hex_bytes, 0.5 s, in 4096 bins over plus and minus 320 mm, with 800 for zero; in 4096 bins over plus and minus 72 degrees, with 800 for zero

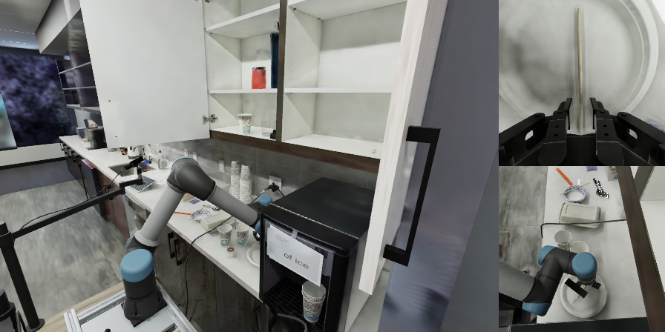R 83 828 1172, -2 99 11, -100 -1 -9, 22. Camera 890, 0 29 96, 100 0 0

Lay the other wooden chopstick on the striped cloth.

7FF7FB89D800800800BE8
